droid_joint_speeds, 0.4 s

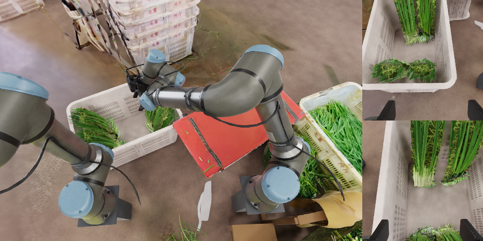R joints -39 -128 -88 -40 115 -57, 481 197 503, -18 47 -87, 93 36 0, 88. L joints -14 -94 -100 -104 71 150, 302 675 666, 20 -53 -82, -93 -36 0, 88. Camera -119 -15 1387, 48 -1 -88, -7 -100 -2

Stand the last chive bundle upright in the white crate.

done
